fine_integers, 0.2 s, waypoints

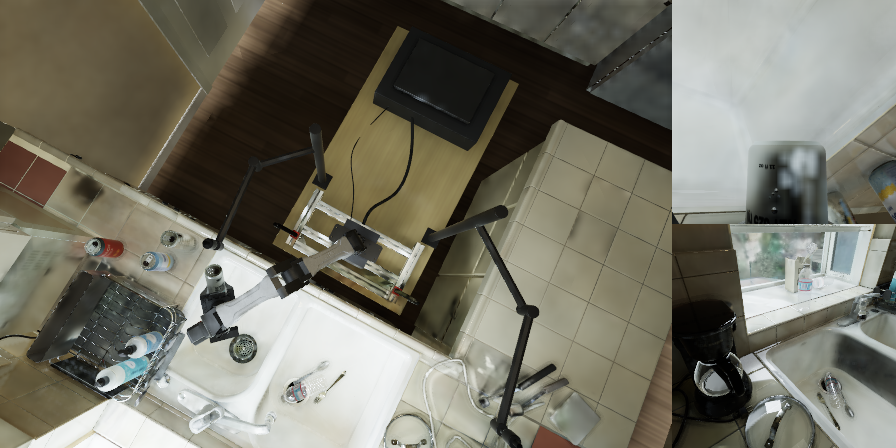R 364 -360 71, -14 -48 -87, 62 -73 30, 54. Camera 136 -12 1233, -13 -7 -99, -46 89 0
36351,-36010,7093,25490,8364,-4056,5382

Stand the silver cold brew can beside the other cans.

35457,-40228,10562,23482,9702,-6257,4785
